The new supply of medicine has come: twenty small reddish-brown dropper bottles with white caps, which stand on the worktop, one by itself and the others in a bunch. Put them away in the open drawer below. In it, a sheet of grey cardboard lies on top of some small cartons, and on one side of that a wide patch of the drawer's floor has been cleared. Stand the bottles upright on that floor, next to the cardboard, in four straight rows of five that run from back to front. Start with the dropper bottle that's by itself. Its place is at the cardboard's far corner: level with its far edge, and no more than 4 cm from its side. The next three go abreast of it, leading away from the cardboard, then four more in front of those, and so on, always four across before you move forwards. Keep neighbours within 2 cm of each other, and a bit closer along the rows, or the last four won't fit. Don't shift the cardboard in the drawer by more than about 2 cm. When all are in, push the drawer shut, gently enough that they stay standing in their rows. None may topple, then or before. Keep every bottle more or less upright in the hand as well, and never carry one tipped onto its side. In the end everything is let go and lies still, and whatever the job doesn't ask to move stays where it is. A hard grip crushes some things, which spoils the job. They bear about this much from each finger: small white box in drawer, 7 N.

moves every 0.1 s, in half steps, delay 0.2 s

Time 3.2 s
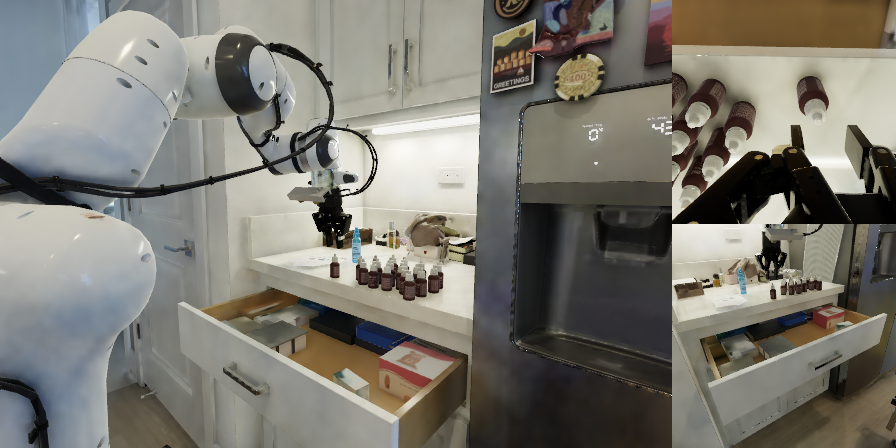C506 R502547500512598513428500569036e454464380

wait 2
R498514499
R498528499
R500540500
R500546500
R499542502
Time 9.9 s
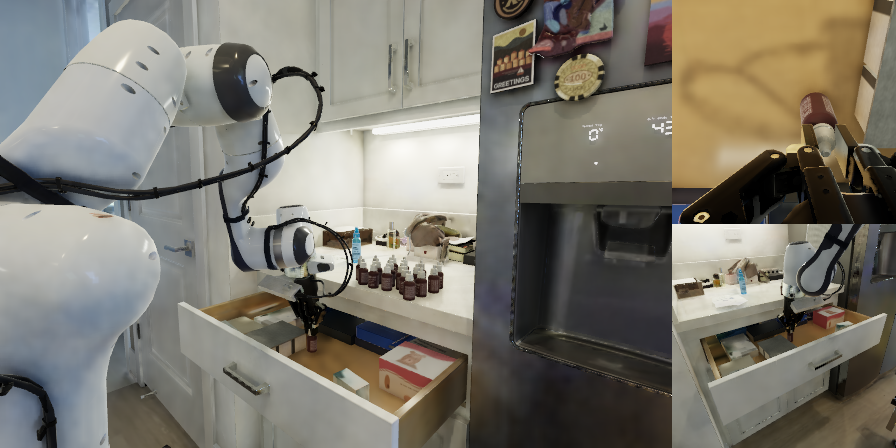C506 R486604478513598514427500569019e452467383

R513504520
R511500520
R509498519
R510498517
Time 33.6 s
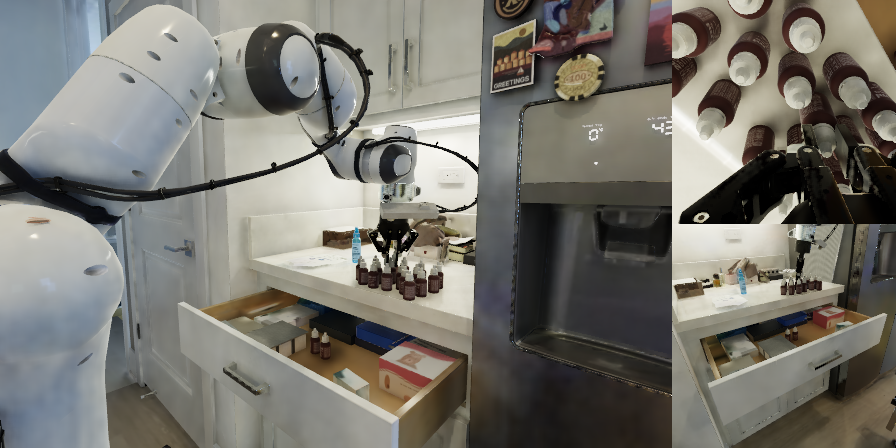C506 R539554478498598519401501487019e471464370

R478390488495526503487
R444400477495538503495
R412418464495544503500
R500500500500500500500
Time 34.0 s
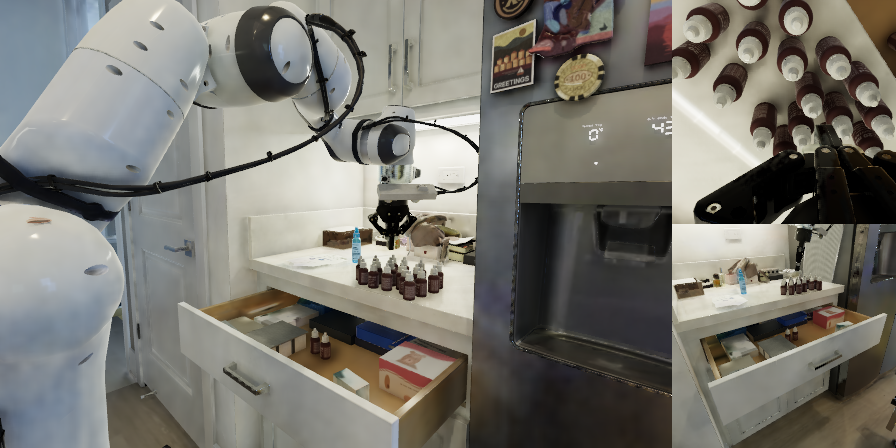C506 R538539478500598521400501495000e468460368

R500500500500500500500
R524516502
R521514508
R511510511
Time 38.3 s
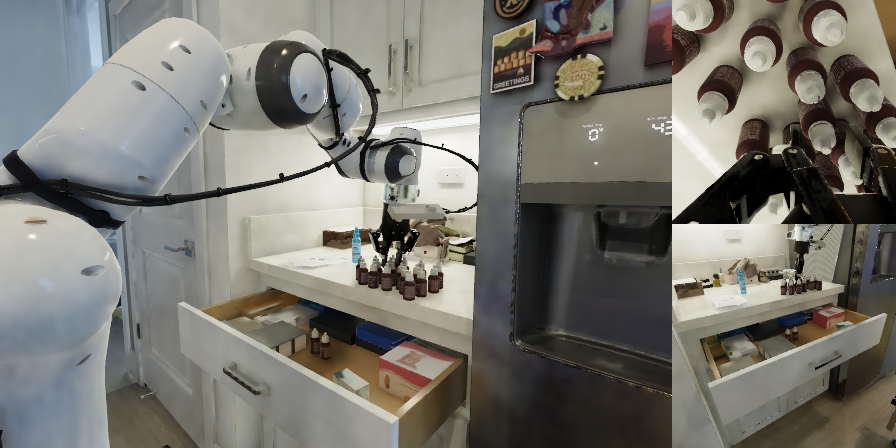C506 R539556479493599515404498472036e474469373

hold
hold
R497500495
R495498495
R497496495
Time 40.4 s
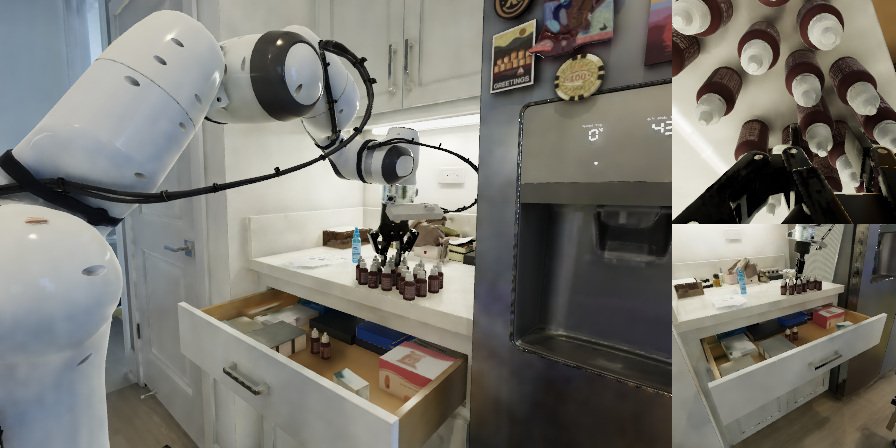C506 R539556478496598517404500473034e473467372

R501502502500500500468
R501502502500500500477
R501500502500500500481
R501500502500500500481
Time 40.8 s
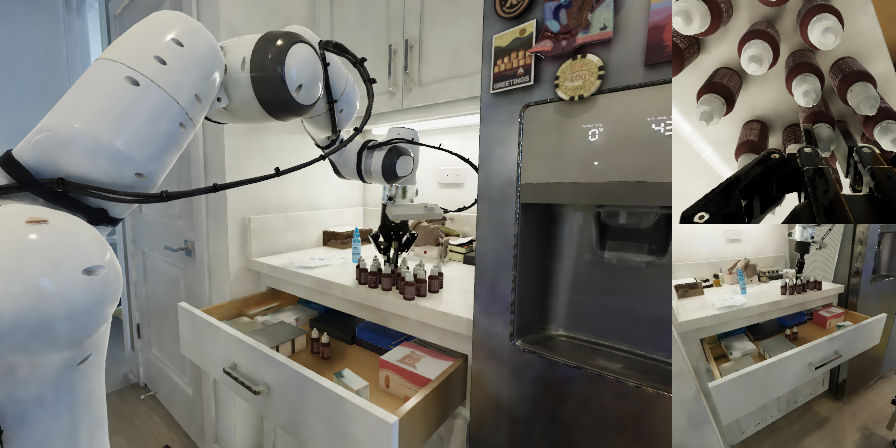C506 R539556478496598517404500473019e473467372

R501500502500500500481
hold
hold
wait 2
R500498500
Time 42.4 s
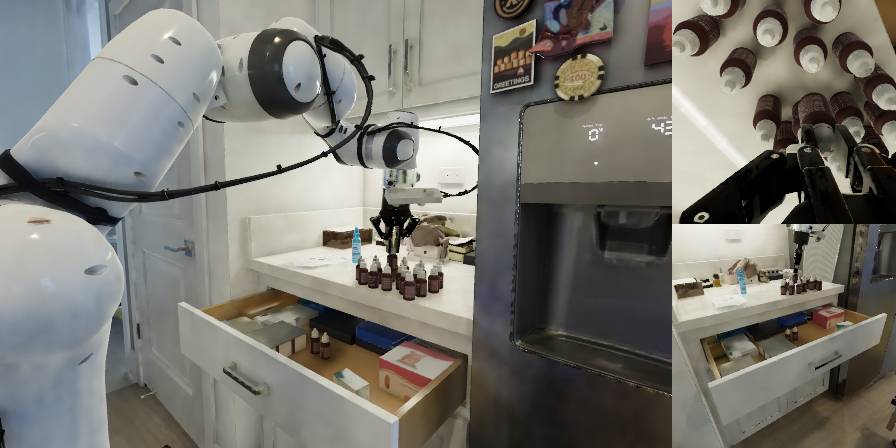C506 R540542481499598520402502482019e470464371

R356460420495550503490
R345512412498554501490
R347548406498558499490
R369598407499558498490
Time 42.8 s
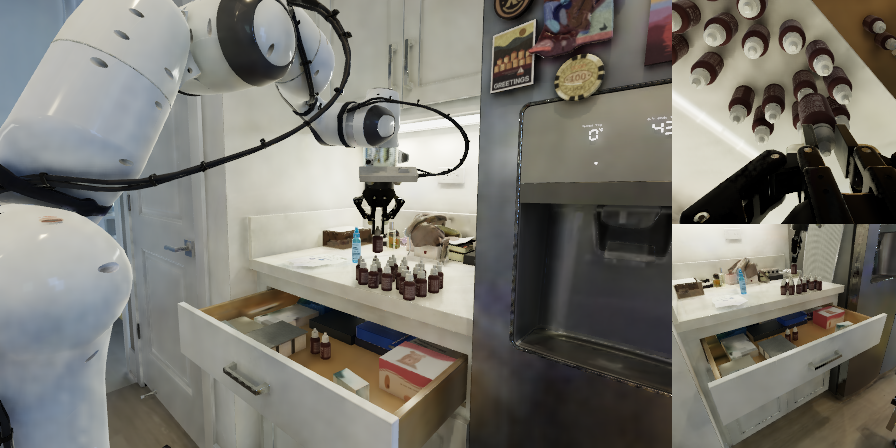C506 R525534479501598520400500507019e461455365

R389632411499560498490
R417658422501558498490
R437668434501556498490
R457668445501552498490
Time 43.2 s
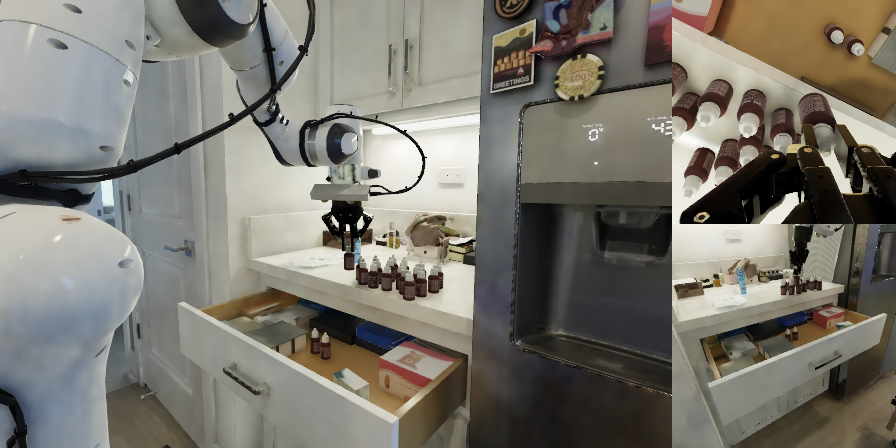C506 R508551472507598518407500537019e453449360

R471666459501550496490
R482652473501544496490
R488638482501540498490
R492614490501528498490
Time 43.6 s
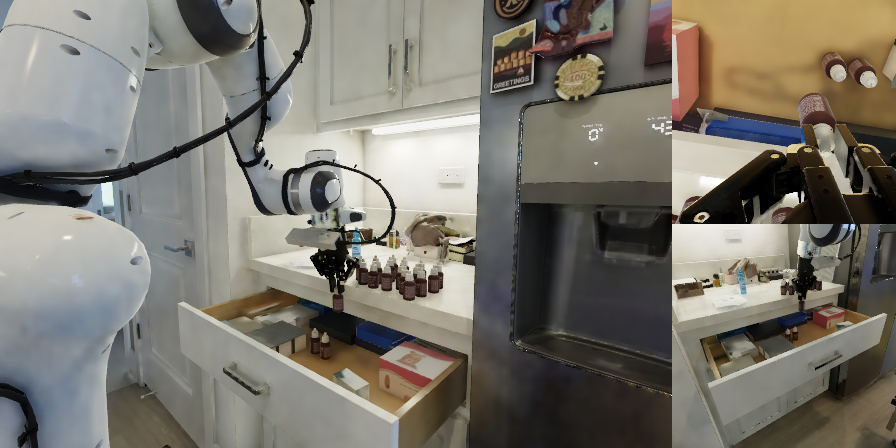C506 R503576466512598516420500560019e453452365

R496596493501516498490
R497576495501508498490
R499564498
R500550500
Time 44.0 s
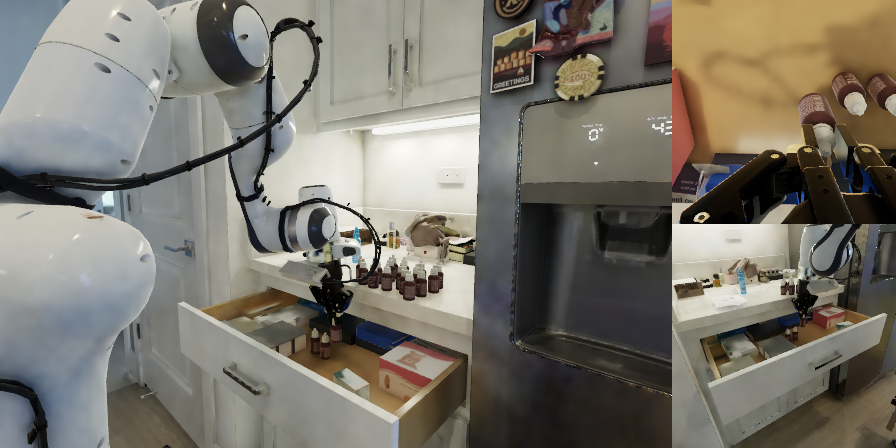C506 R502594465514598514428500570019e454459374

R501542502
R503534503
R501530502
R501524502
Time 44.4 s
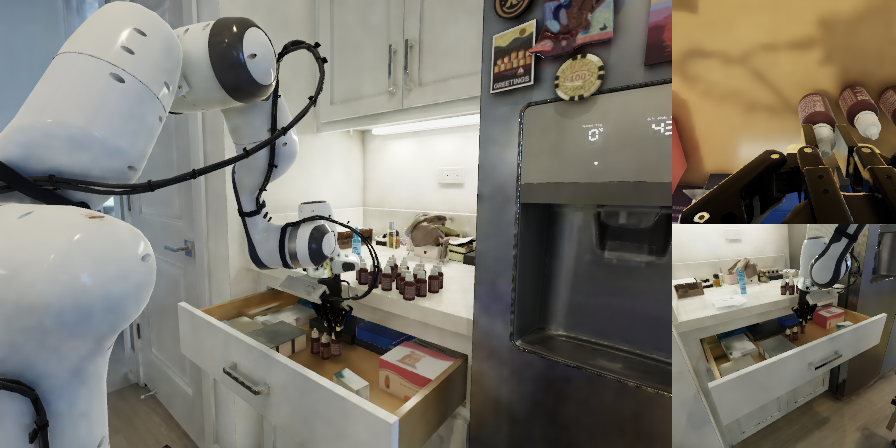C506 R502600466515598514429500570019e455462377

R502520501
R500514500
R499506498
R499502498
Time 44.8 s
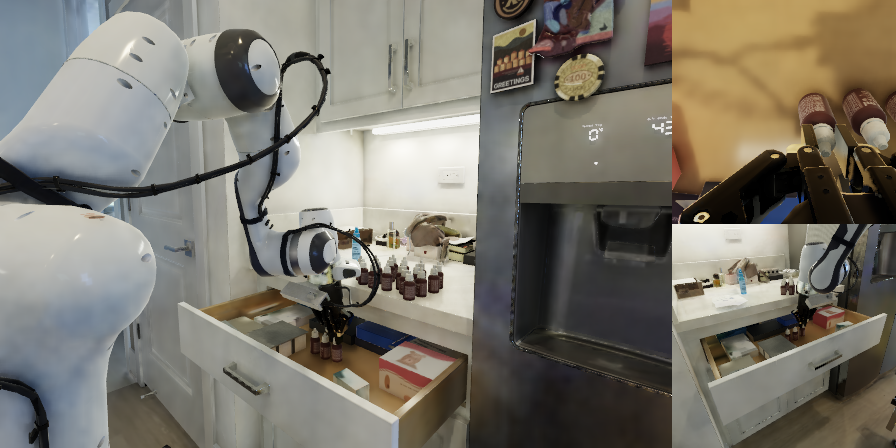C506 R503604466515598514429501570019e456464379

R497500497
R497498497
R497500495
R497500495
R497500495
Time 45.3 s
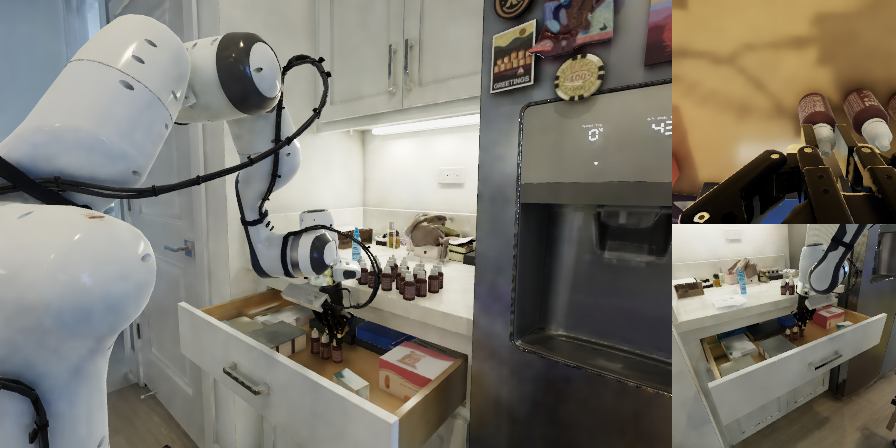C506 R503604467515598514429501570019e456465380

R497500495
R497500495
R497500495
R497500495
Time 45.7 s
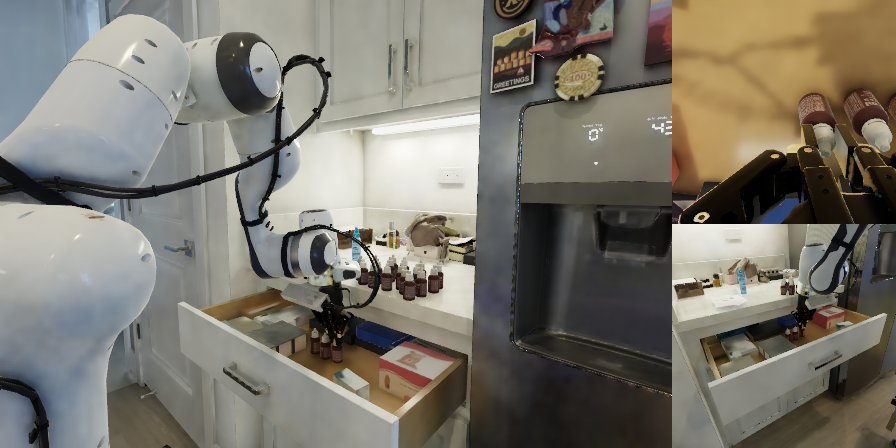C506 R503604467515598514428501570019e456465380

R497498495
R499498498
hold
R498496499
R498496499
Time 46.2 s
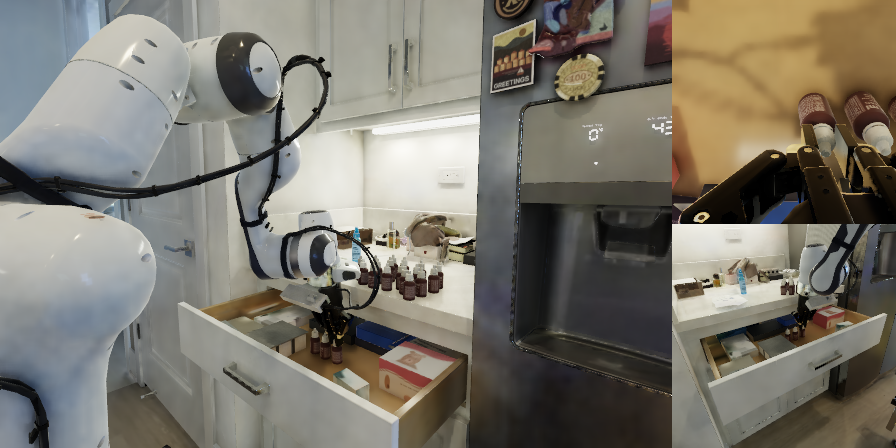C506 R503604466515598514428501570019e456465380

R498496499500500500514
R498496499500500500510
R498496499500500500510
R499496498
hold
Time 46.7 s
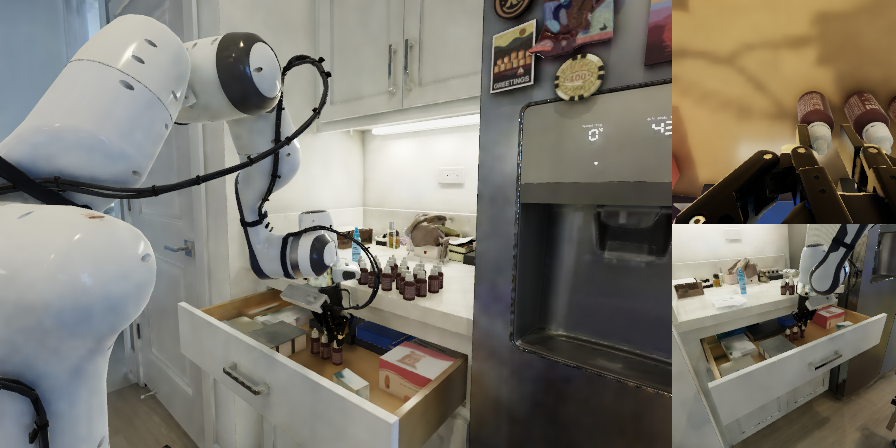C506 R503604466515598514428501570029e456465380

hold
hold
hold
hold
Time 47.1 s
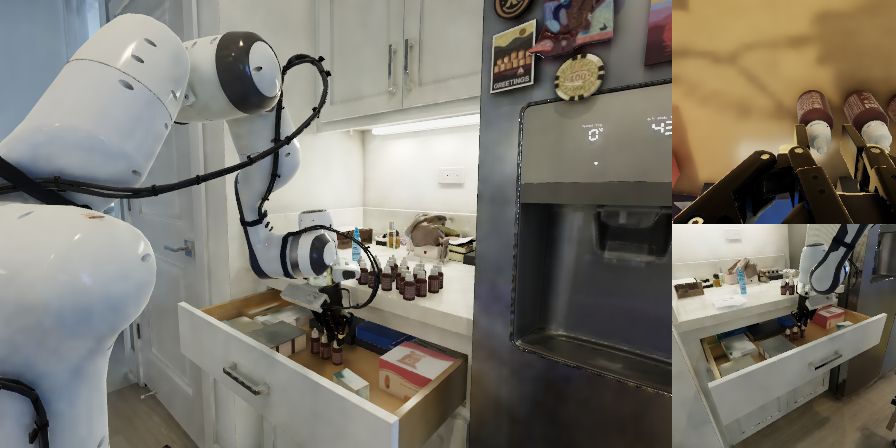C506 R503604466515598514428501570029e456464379

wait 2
R500494500
R500488500
R500472500
R500458500
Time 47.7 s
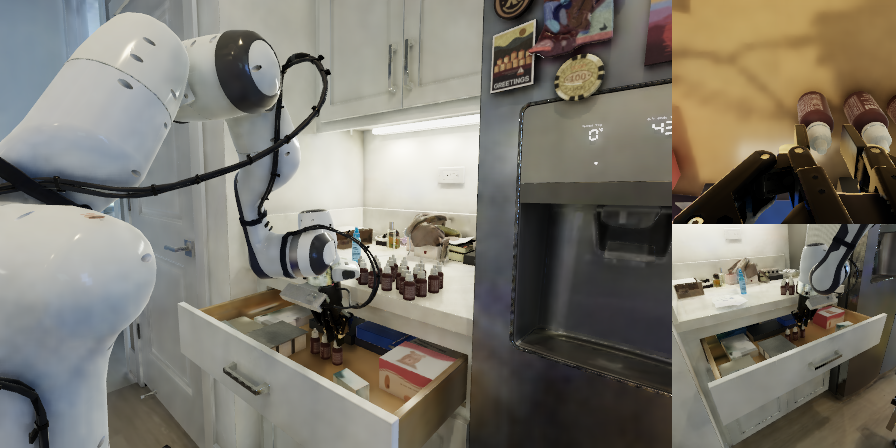C506 R502603466515598515428501570029e456464379

R499434498
R498416493
R498390491495494503507
R499370489495488503507
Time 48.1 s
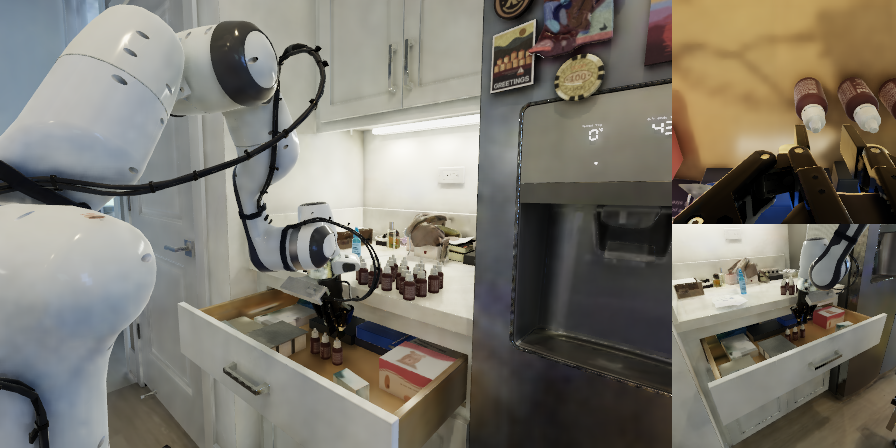C506 R503596467516597516429500570029e455460375

R503356490495470503505
R507350489495454503500
R519350492495440505500
R528354497494430507500
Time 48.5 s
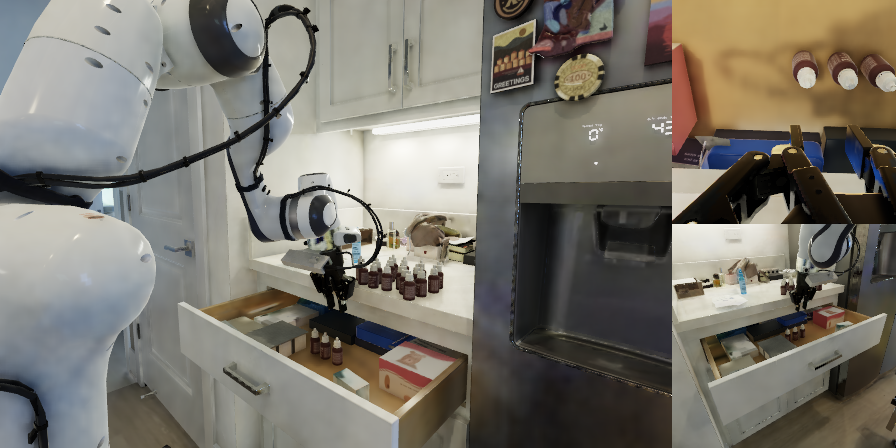C506 R504576468516597517422502563036e452453367

R545364510494422507500
R558372524494418507500
R573402536494418507500
R585428545496418509500
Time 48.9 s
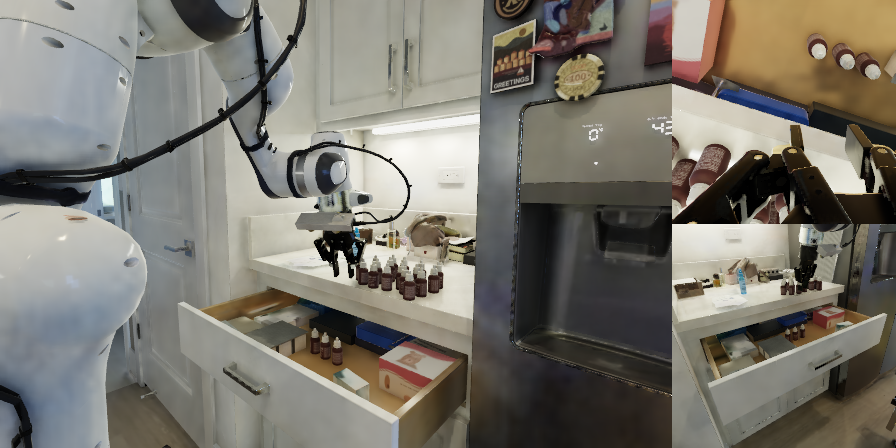C506 R510555467510598518406504533036e453448358

R584464549497422510500
R581492554497428510500
R560522553499442510500
R539538550499456510500
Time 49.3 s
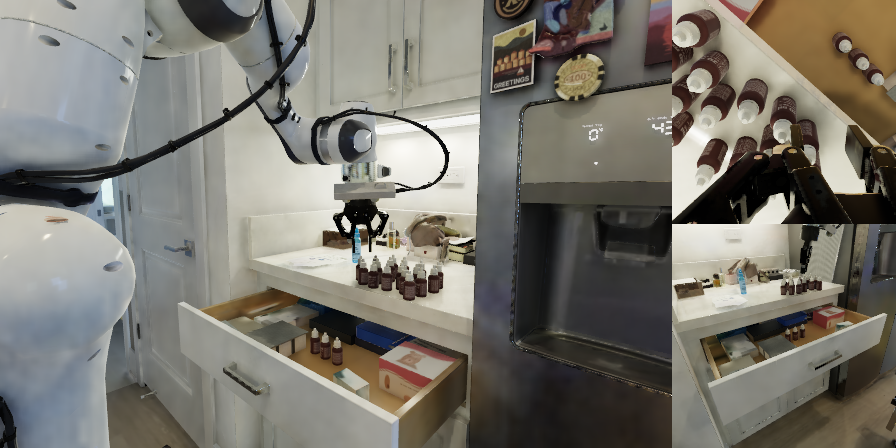C506 R522543468504598517400505497036e457450359

R519534544501470511500
R507522537503480511500
R503510530504486509500
R502502523504490509500
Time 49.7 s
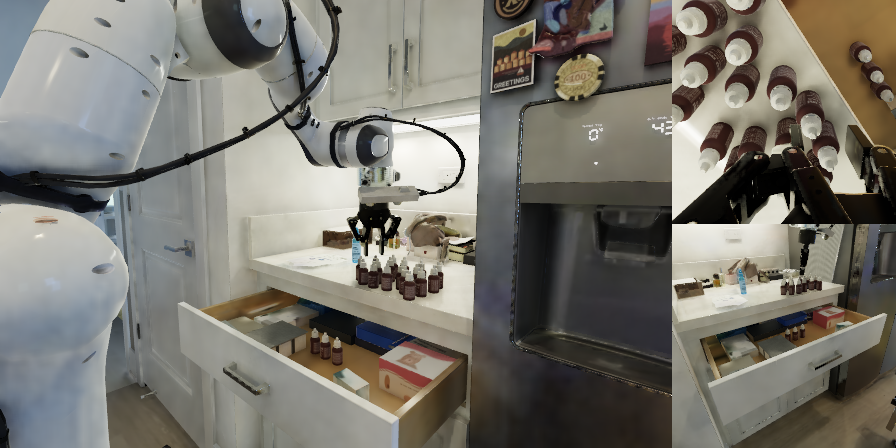C506 R527548472501599516402504481036e462454363

R501500519504492509500
R501502519504492509500
R504502518504494507500
R505504514503496505500
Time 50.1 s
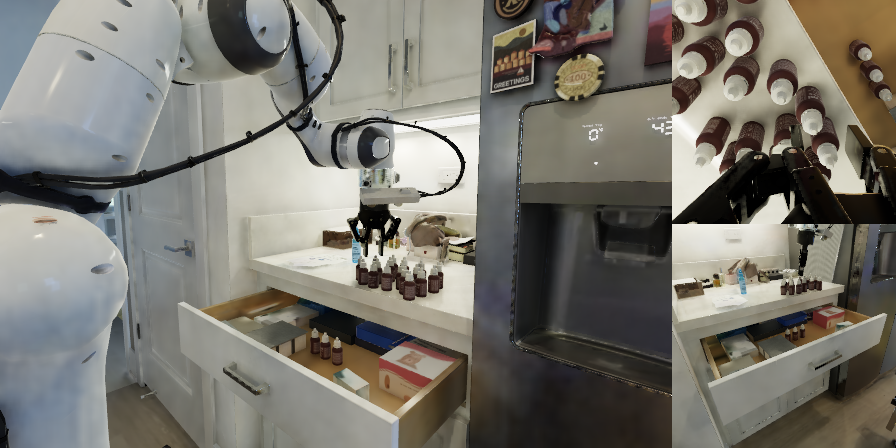C506 R526547473499599516402502479036e463455364

R504502509
R500500506
hold
R498496499
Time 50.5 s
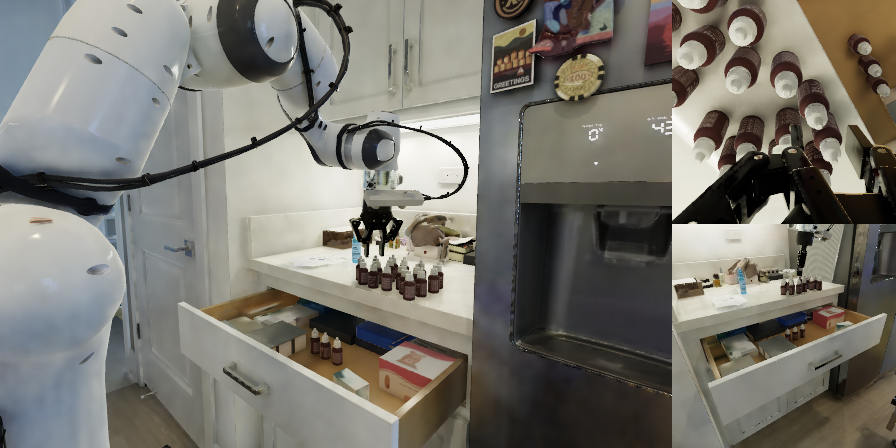C506 R527548474496598517403500478036e465457365

R499496498
R499498496
R499500496
R499500496
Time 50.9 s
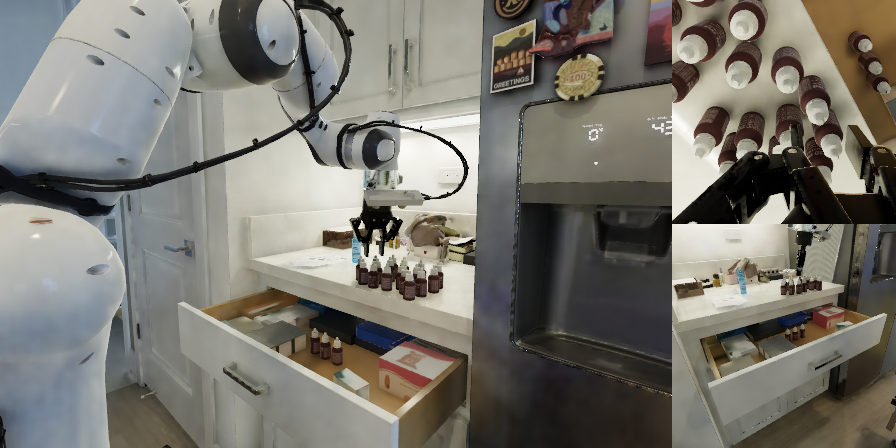C506 R527548475496598517403500477036e465457366

R499500496
R499500496
R497500495
R499512496
R499526496
R501536496
R502542499
R506540502
R509538506
R510532509
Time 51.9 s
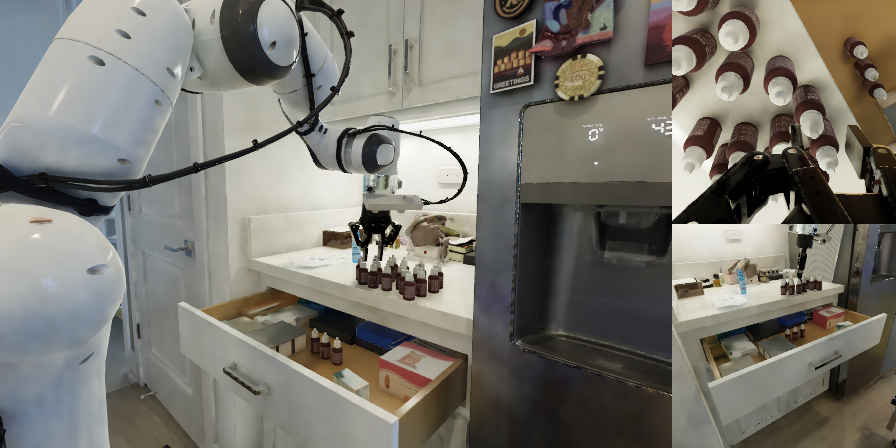C506 R526552473495599515403498477036e466458366

R510526509
R510520509
R508514508
R508510508
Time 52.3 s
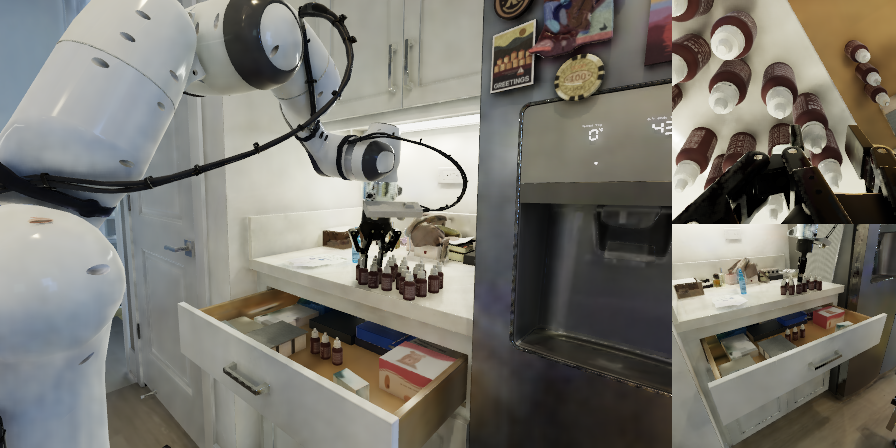C506 R526555473495599515403498478036e466458367

R508508508
R508508508
R508508508
R507508506
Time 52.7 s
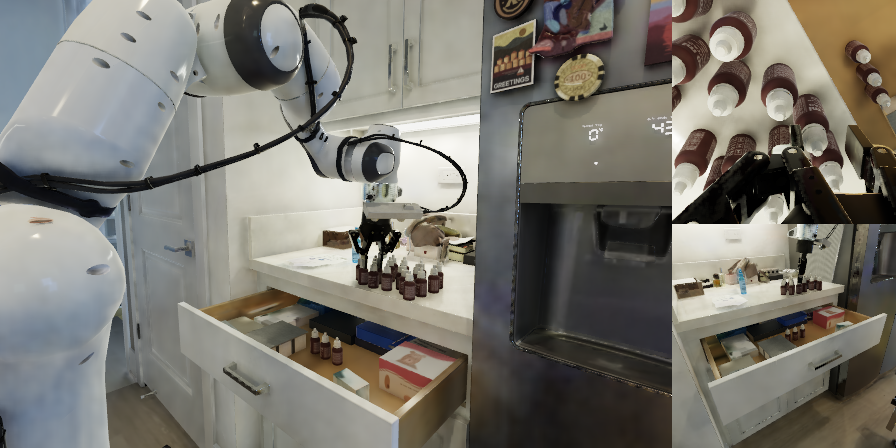C506 R526556474495599516403499478036e466458367

R505506503
R503502503
hold
hold
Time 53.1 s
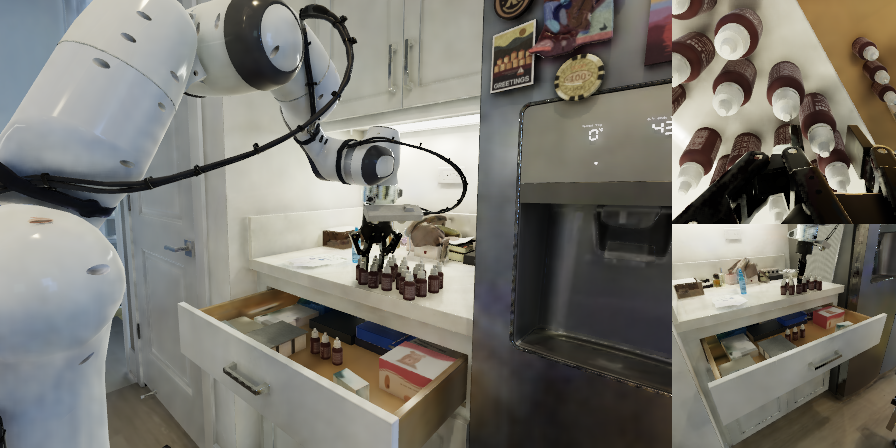C506 R527557474496598517402500478036e466458367

hold
hold
R499500502500500500464
R499500502500500500464
R500498500500500500468
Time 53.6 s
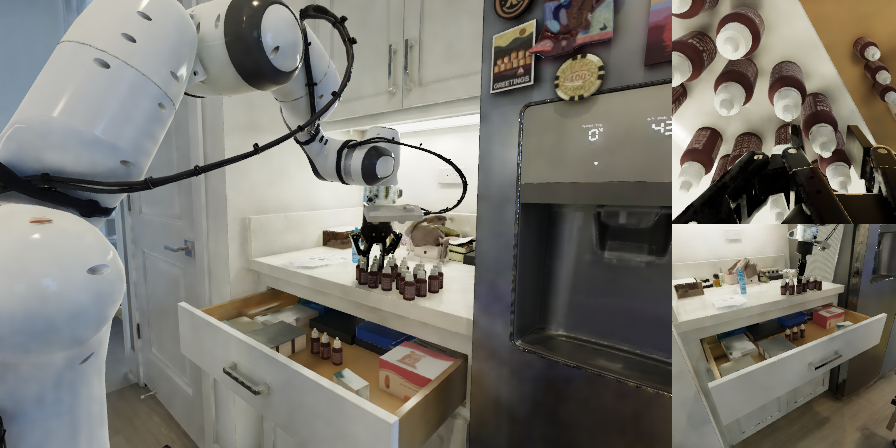C506 R527557474496598517403500478032e466458367

R500498500500500500477
R500498500500500500481
R500498500500500500481
R500498500500500500481
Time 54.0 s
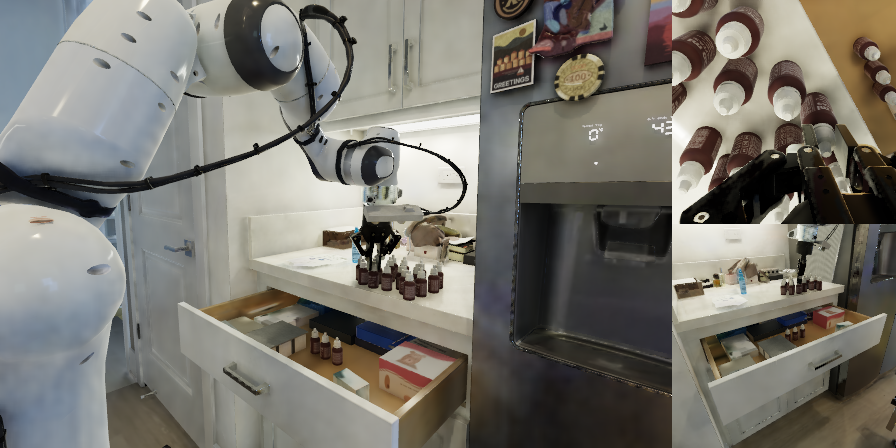C506 R527557474497598517403501478019e466458367

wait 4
R500496500
R500494500
R500480500
R500468500
R492454492499506502490
R480444480498512501490
R453452452497526503490
R426462429497540503490
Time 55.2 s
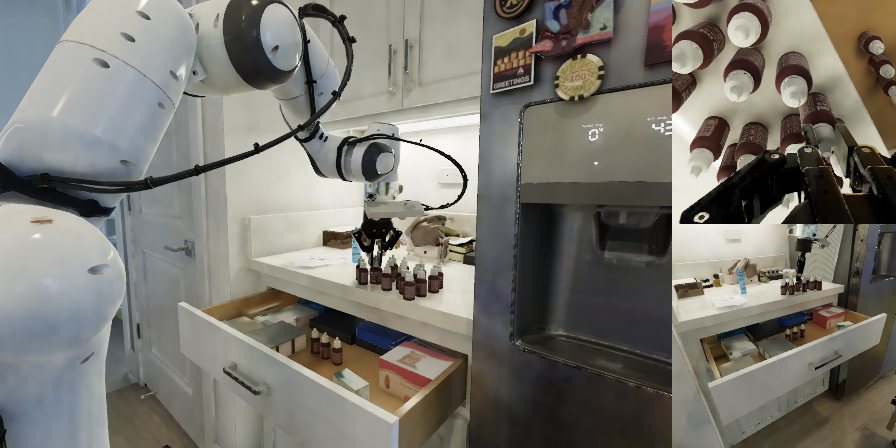C506 R528552475498598519402502480019e464456365

R408498411497554503490
R403528404499564502490
R414580409500570500490
R427622417500574500490
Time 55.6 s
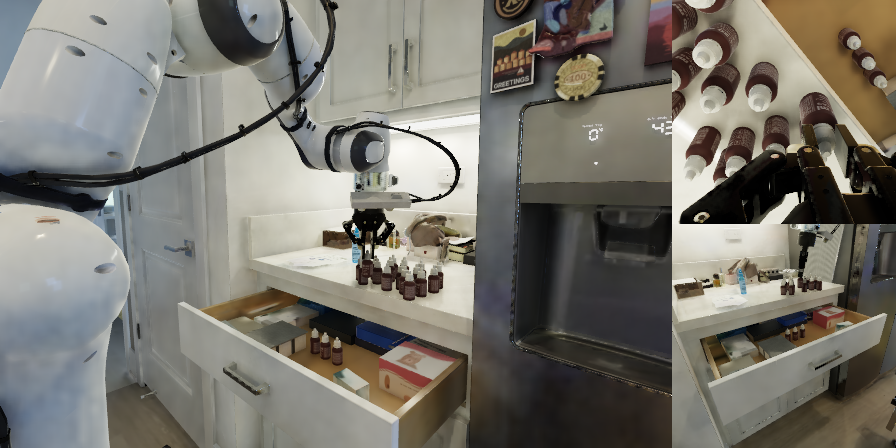C506 R520550469500598519400501499019e459452361

R448654430501574498490
R463670445499574498490
R477660463499570498490
R487648480501568498490
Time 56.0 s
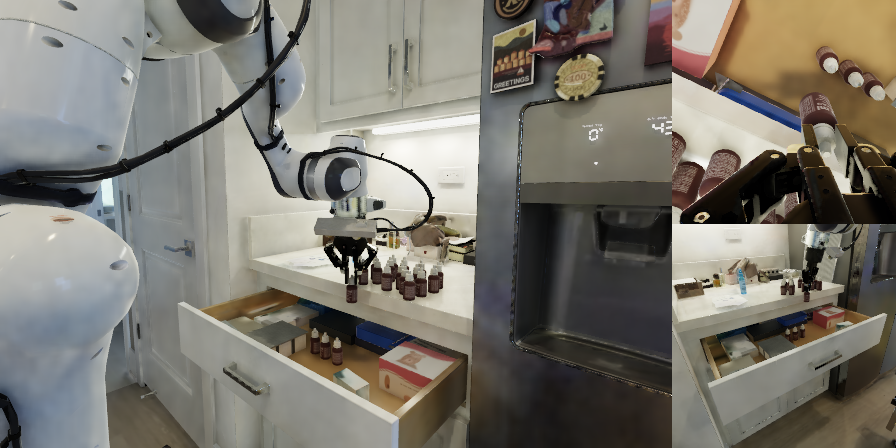C506 R511569460506598519406500534019e455449360

R493624494501560496490
R496608499501554496490
R497588503501538498490
R497576505501524498490
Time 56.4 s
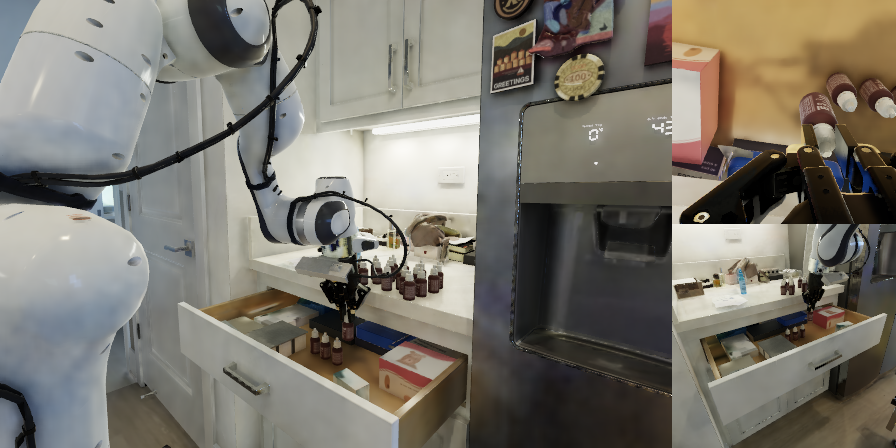C506 R510589458512598516421500561019e456454367

R500562506499514498490
R502552507499508498490
R503544511
R503540511
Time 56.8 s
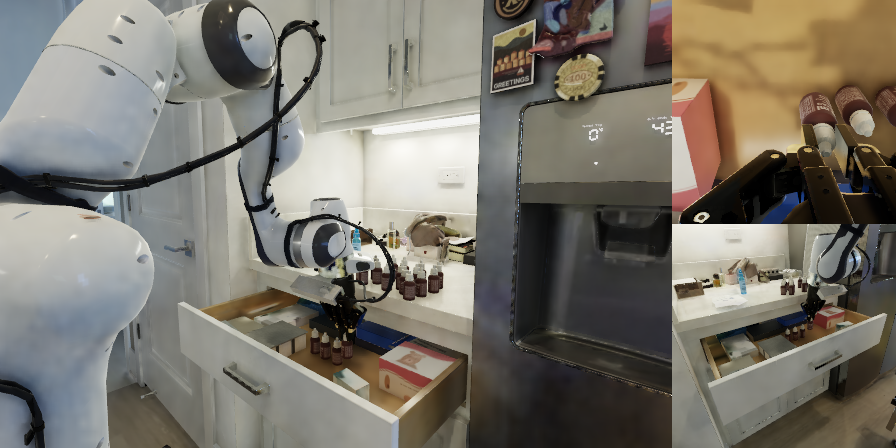C506 R510598457514598515427500568019e456459373

R501536511
R501532511
R500524508
R498518508
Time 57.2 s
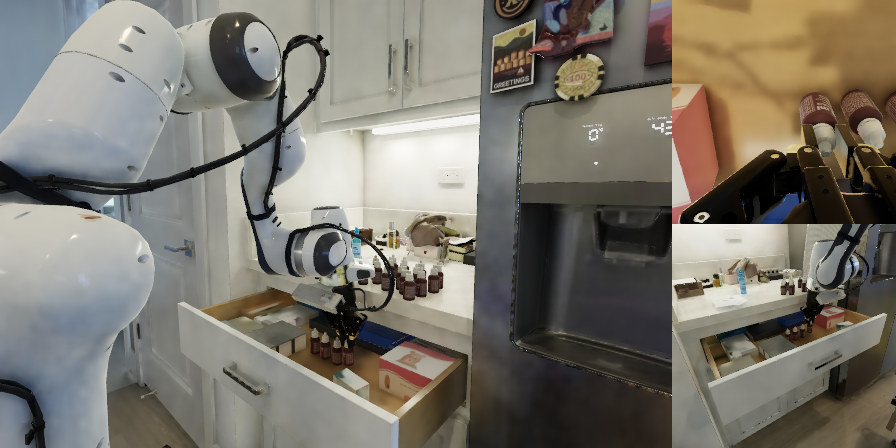C506 R510602458515598515427500568019e457461376

R498514506
R497510505
R497510505
R497510503
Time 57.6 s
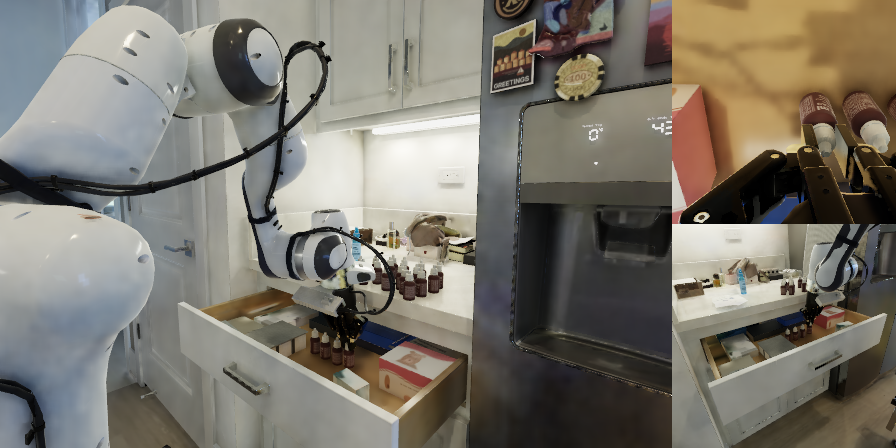C506 R510603458515598515427500568019e458463377

R495510503
R495508503
R497504503
R497502503
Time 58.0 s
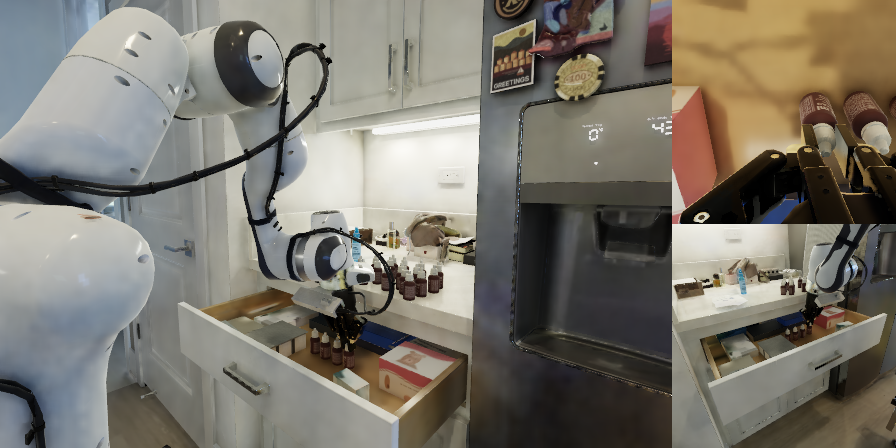C506 R510604459515598514428501569019e458463377

hold
hold
hold
hold
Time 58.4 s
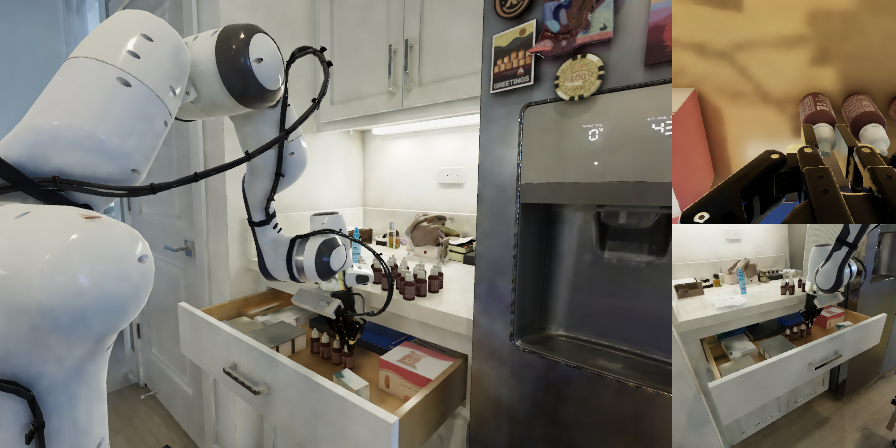C506 R510605459515598514428501569019e458463378

hold
R501498498500500500514
R501498498500500500510
R501498498500500500510
hold
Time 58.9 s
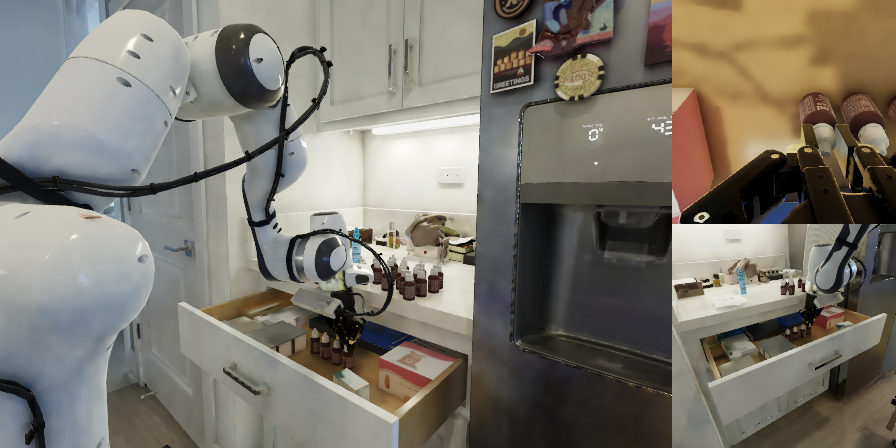C506 R510605459515598514428501569026e458463378

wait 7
R498490499
R498480499
R498454499
R499428498
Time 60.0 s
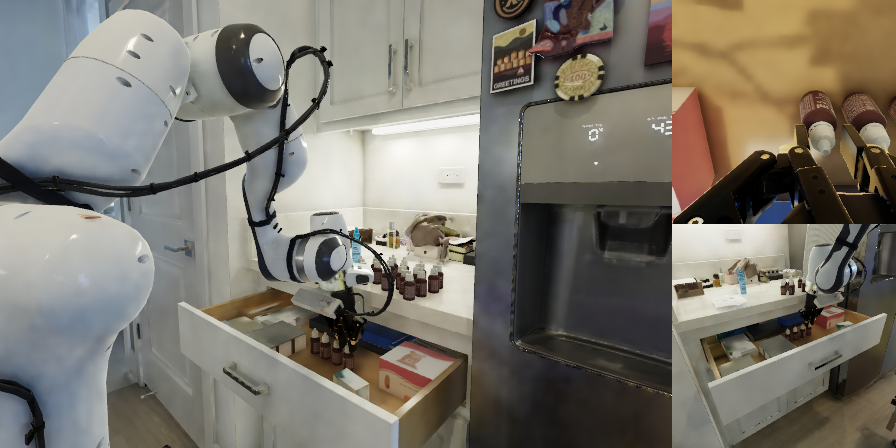C506 R510604459515598515428501569029e458463377

R497388495499500502507
R495358488495500503507
R493328488492498506505
R495310488489496510500
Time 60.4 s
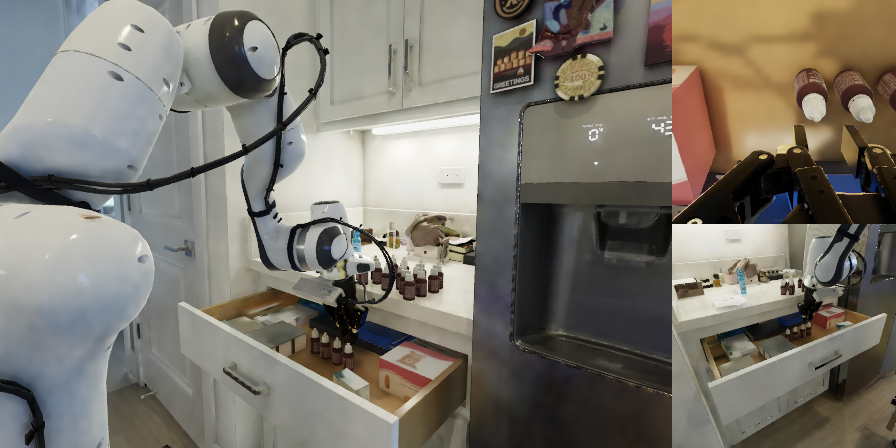C506 R511593462516597517428500570036e456458372

R501306504487492511500
R508308519484488512500
R520334551484486514500
R529358578483484516500
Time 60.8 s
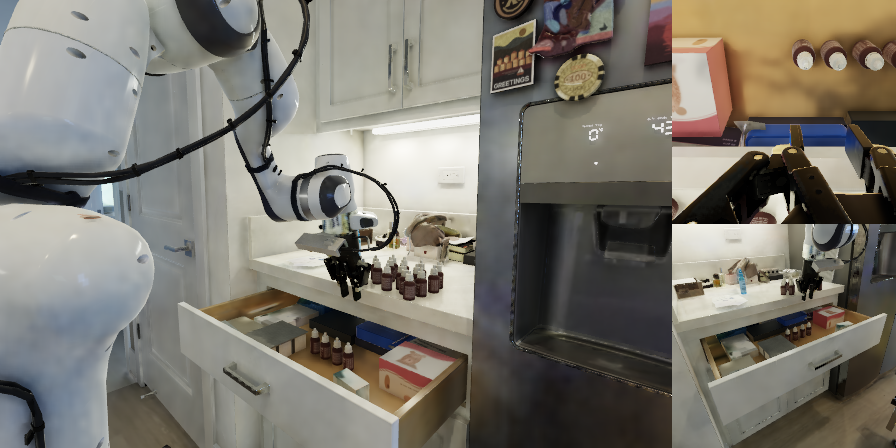C506 R513565463514598513428501569036e453451363

R534410600485484519500
R538456615485484519500
R531510603487486517500
R523544587490488516500
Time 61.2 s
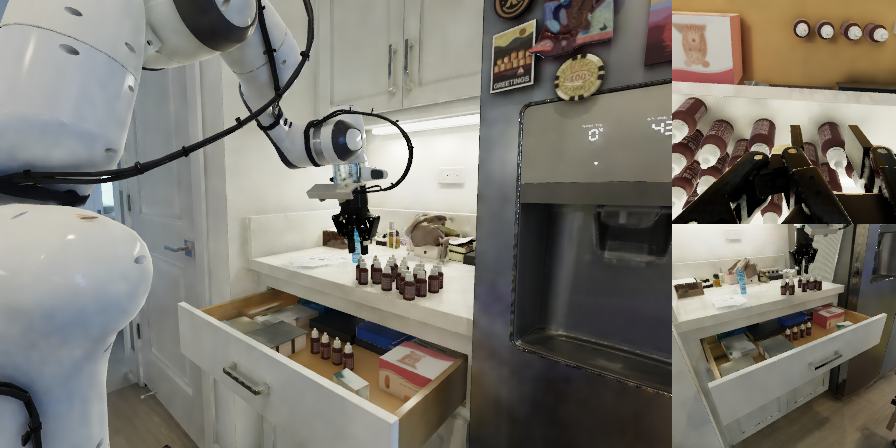C506 R518542471510599507425503566036e454452365

R509548560494490515500
R498534541496490514500
R489514526497492512500
R483500516499492510500
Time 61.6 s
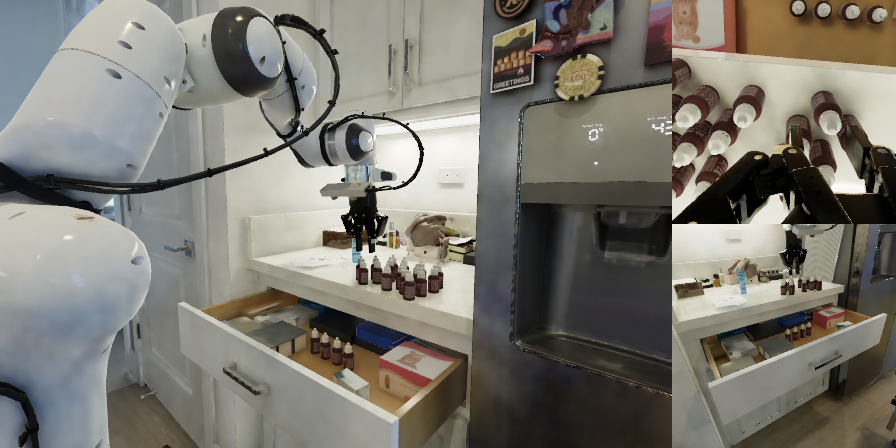C506 R523548480507600503424504564036e459461374

R480496513499492510500
R479498509499492510500
R483502508500494508500
R490506506499496504500
